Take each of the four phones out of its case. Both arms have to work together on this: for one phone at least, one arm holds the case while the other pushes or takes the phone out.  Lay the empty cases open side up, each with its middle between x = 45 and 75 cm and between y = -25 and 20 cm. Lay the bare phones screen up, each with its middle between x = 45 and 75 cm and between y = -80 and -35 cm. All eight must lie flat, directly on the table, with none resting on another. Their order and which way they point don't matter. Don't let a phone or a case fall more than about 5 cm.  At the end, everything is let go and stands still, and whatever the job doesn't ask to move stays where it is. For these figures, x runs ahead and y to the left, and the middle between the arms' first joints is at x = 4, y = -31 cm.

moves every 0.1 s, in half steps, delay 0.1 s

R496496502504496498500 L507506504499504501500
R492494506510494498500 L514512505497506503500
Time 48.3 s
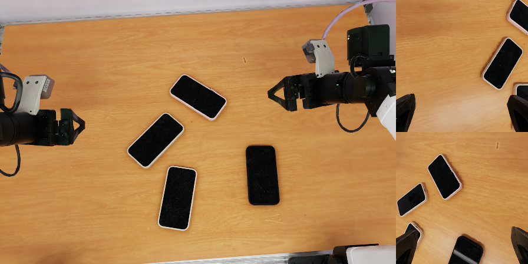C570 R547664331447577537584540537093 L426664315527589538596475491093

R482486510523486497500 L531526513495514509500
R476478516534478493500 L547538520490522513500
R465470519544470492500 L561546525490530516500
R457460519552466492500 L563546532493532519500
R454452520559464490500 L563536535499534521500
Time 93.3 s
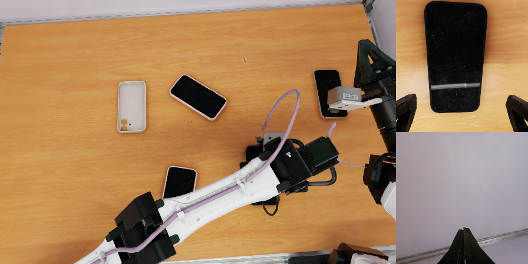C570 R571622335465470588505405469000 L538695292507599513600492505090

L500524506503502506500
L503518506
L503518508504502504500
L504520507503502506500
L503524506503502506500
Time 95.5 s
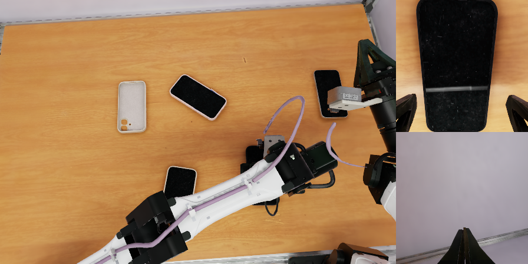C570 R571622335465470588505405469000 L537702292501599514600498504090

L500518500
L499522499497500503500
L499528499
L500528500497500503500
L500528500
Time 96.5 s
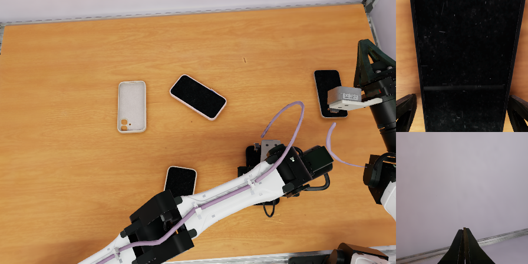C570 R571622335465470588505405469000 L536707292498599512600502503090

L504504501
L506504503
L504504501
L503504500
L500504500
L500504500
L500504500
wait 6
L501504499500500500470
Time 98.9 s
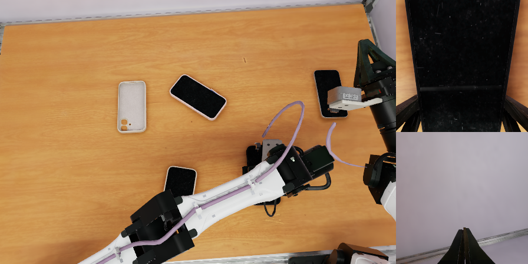C570 R571622335465470588505405469000 L537707292500599512600500503075

R482500499500494500500 L495382520504490473490
R480500498 L498376523502490472490
R462500497500488500500 L491354536500484462490
R467500497500490500500 L499358535505486463490
R456500494500486500500 L493340540506482456490
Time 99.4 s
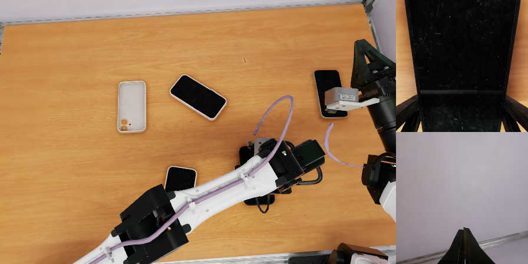C570 R568622335461470587506405470000 L531705292500600505600499508075

R469500495500490500500 L511346535512486459490
R476500496500492500500 L522360526513490463490
R473500496500492500500 L522360529513490460490
R457500493500486500500 L502354532509486456490
R457500493500488500500 L505356530510486457490
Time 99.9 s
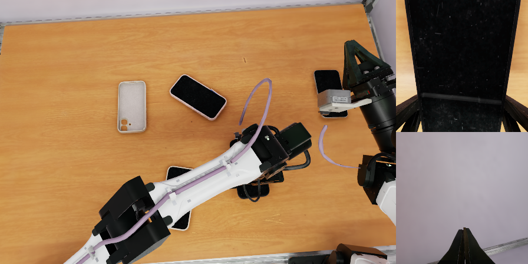C570 R564622335458470585508405470000 L528700294507600502599493514075

R470500494500492500500 L509356531515488461490
R486500498 L526364533519492463490
R473500494500492500500 L513360529515490459490
R459500491500488500500 L499358527510486457490
R462500491500488500500 L501358525512488459490
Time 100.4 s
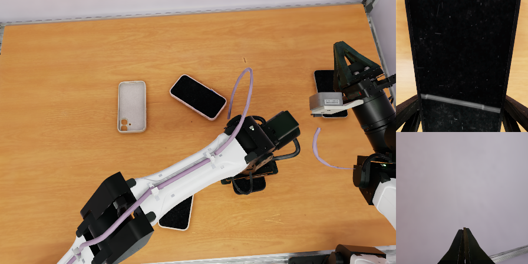C570 R558622334453470583509405470000 L524695296513599499597488521075

R474500495500492500500 L509360531517490461490
R470500494500490500500 L505350532517488456490
R452500487500486500500 L489346526513484452490
R454500487500486500500 L491356519512486456490
R454500487500486500500 L491348524513486454490
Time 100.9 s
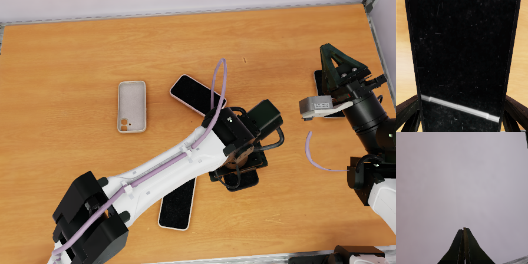C570 R551622332447470579511405471000 L517687297520598497594481529075

R476500494500492500500 L511360529517490459490
R462500488500488500500 L499360518513490454490
R447500483500484500500 L483354512511486450490
R440500479500482500500 L472346509511486447490
R457500484500486500500 L486350514514488453490
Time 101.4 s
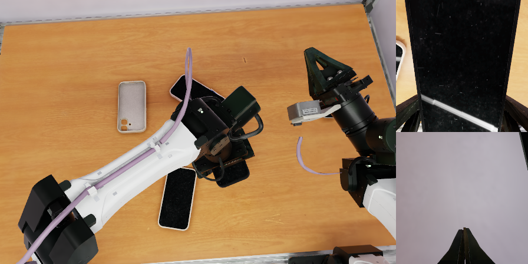C570 R544622330441470574514405472000 L510680298529596497589475538075

R460500484500488500500 L493342516519488449490
R454500481500486500500 L490346507517490447490
R444500477500482500500 L480354498514490447490
R440500473500480500500 L472342492514488444490
R460500481500488500500 L489354503519490451490
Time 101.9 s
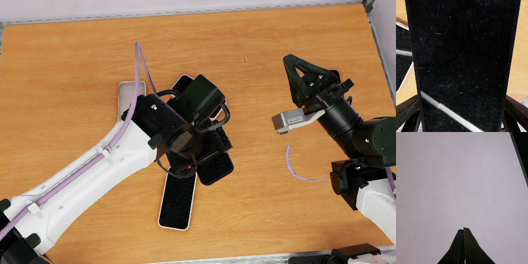C570 R536621327434470568516405473000 L501669297541591499581465547075

R457500478500486500500 L489352497520492450490
R457500478500486500500 L493360496519494451490
R448500470500482500500 L480360484516494449490
R443500467500480500500 L468350478517492444490
R445500467500482500500 L470348477518492446490
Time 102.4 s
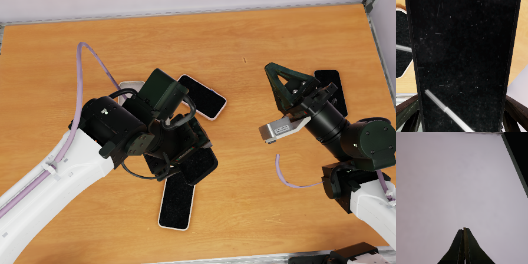C570 R527621322427470561519405475000 L493660295552586502571456554075

R445500465500480500500 L471344470521494446490
R445500462500480500500 L475344465521496446490
R450500466500482500500 L478358462519498449490
R448500462500480500500 L473360455517498450490
R448500459500480500500 L473360450519500449490
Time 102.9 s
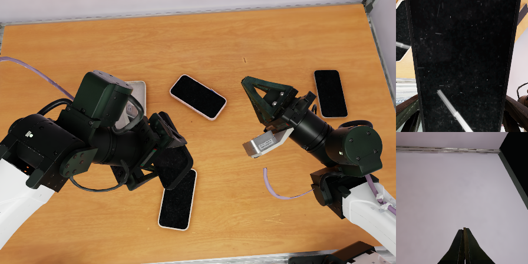C570 R517621316420470552522405478000 L484646290564576510558444559075

R451500459500482500500 L477364448519502451490
R449500455500480500500 L476360441520502450490
R449500452500480500500 L477358437523504450490
R457500459500482500500 L484370441523504453490
R453500450500480500500 L489380445522506457490
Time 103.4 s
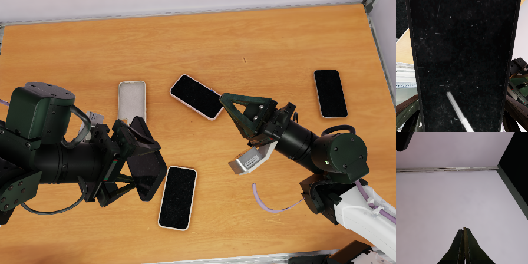C570 R507621307414470541525405481000 L476634283574566516544436563075

R449500443500478500500 L496388449522508460490
R443500432500474500500 L503404462520510464490
R440500427500472500500 L509414473523512470490
R446500426500472500500 L515418478523512473490
R450500425500474500500 L516422480525512474490
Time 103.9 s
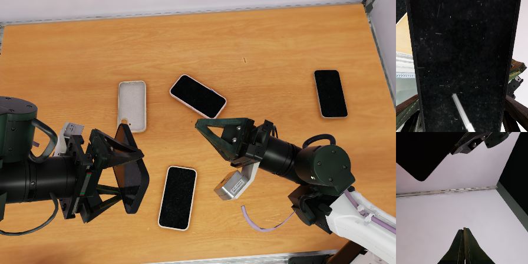C570 R497621295408470526527405485000 L473629279577561516538434564075

R453500422500474500500 L517422483526512475490
R454500421500472500500 L517422483526512475490
R469500446499482499500 L517424485526512475490
R475500451499484499500 L515432493524510478490
R478500454499484499500 L516446501519508483490
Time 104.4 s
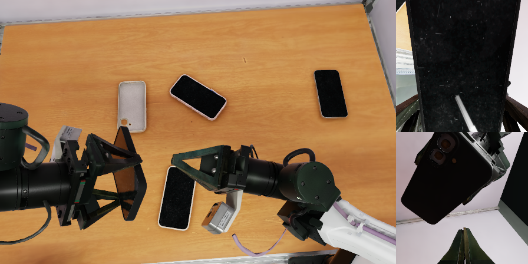C570 R489621283405469511530405489000 L474624276582555517536429560075

R476502447499484499500 L513466510514506488490
R481502459499488499500 L507486513508502494490
R485504466499490499500 L503498511
R489504473499492499500 L500504508
R489504473499492499500 L499506507
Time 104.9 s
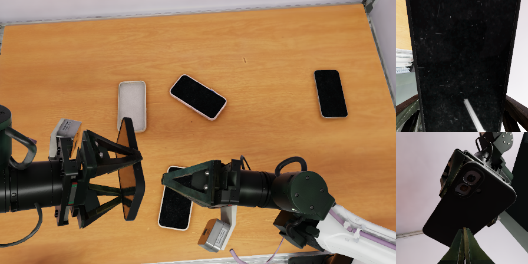C570 R486621275405469503531405492000 L476619276585549518533422554075

R489504473499492499500 L499508504
R489504476499492499500 L499508504
R491504478499492499500 L499508504
R491504478499494499500 L499508504
R489504476499492499500 L497508503
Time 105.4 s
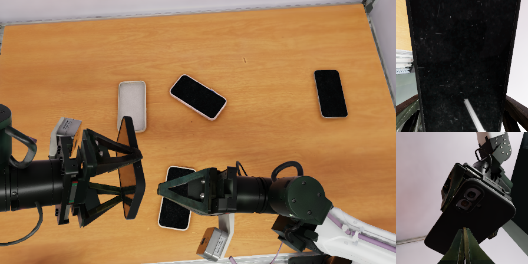C570 R485621272405469499531405493000 L476619277585549518533422554075

R491504480499494499500 L499506501
R495504487 L497504500
R496502493 L497506500
R497502494 L499506499
R496502493 L499504499
R496502493 L499504499
R497502494 L499504499
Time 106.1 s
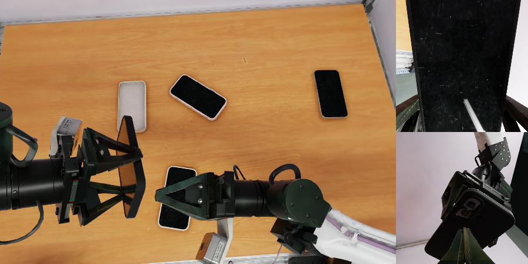C570 R484621270405469497531405494000 L476619277585549518533423554075

L499504499
L499504499
L499504499
hold
hold
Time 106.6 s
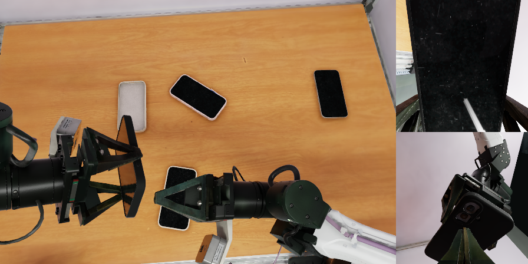C570 R484621269405469497531405494000 L476619277585549519533423554075

hold
hold
hold
hold
hold
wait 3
